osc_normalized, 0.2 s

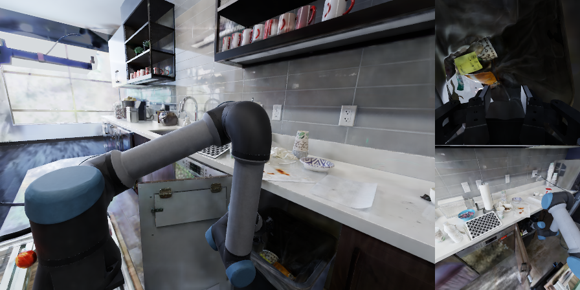R 626 -53 -261, 67 0 -75, 72 -27 64, 40. Camera 18 -424 294, 63 75 -22, 77 -64 3

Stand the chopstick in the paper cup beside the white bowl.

[-0.039, 0.001, 0.040, 0.000, 0.000, 0.000, 0.06]
